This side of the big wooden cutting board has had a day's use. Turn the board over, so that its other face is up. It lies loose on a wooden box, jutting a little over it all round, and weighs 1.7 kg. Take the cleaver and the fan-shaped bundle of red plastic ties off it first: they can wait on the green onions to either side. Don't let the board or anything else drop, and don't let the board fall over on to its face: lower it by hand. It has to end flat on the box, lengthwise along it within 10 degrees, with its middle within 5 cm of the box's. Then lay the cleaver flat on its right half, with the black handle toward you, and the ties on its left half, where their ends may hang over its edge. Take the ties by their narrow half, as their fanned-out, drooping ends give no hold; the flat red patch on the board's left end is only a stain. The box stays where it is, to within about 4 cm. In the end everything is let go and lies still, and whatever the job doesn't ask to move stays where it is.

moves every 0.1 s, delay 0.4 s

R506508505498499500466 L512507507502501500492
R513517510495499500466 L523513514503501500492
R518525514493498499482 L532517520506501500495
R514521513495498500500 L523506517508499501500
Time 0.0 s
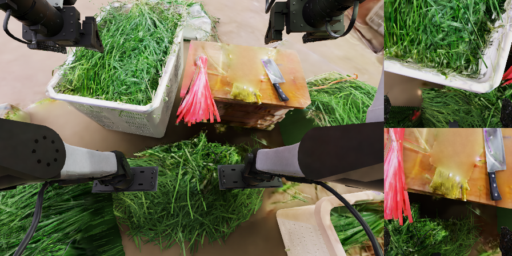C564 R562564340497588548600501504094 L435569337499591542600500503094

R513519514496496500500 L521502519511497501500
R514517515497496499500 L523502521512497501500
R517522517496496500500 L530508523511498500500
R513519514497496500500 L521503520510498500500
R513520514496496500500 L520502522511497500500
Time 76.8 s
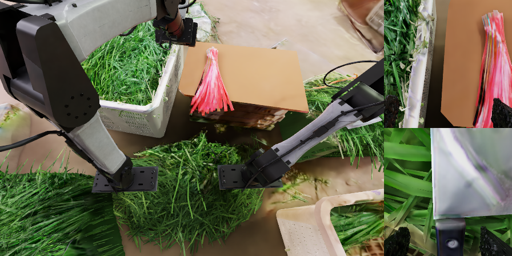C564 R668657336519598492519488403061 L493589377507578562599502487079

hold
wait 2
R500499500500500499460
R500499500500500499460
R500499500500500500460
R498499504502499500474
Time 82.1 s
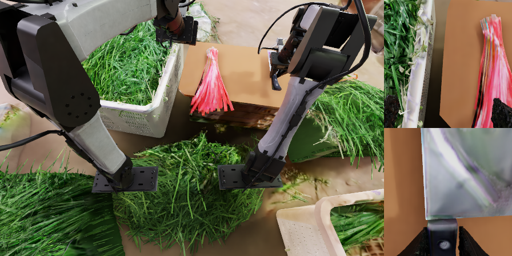C564 R596633378502600505599499486027 L493588378507577563599501487080

R493508504
R493505504
R493502504
R493500504
R493500503
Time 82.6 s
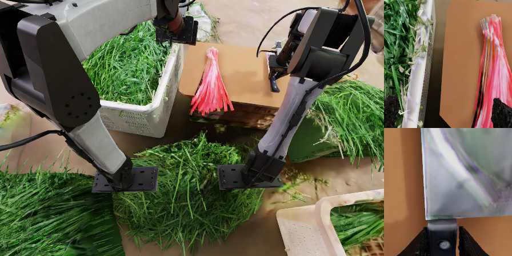C564 R596635378502600505599499486027 L493588378507577563599501487080

R494500502
R495500502
R497500500
hold
hold
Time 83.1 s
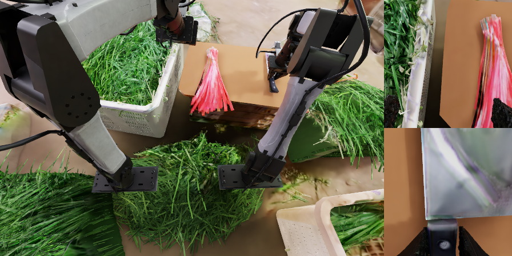C564 R595637379501600506599500487027 L493588378507577563599501487080

hold
hold
hold
hold
hold
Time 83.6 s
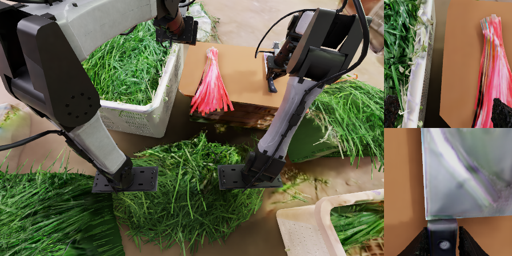C564 R594637379500600506599501488027 L493588378507577563599501487080

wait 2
R501493500500500499535
R501487499500500499535
R501473497500500499528
R502458495
R505442485
R508431474
R511426458
R517427447
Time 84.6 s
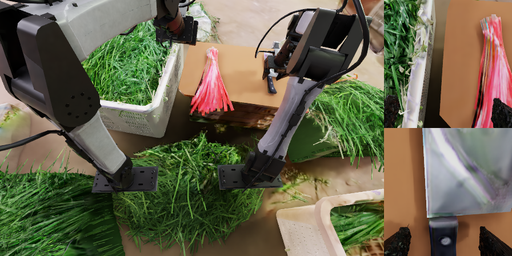C564 R594636379500600506599501488060 L493588378507577563599501487080

R515448456
R513455450497501501500
R510459445495500502500
R511453436495499503500
R514445430496500502500
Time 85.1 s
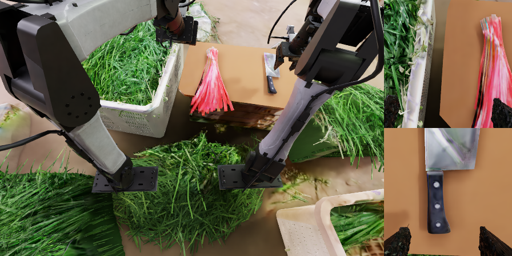C564 R598615372502599510599499488060 L493588378507577563599501487080

R507458447496499502500
R498473467497498502500
R493486484497498502500
R492490489498498502500
R493490491
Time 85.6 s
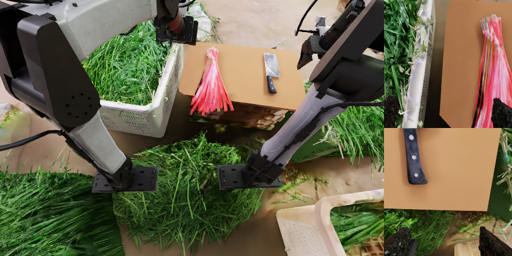C564 R606599354502600509599499486060 L493588378507577563599501487080

R494490492
R495490493
R497490495
R498492497
R500495499
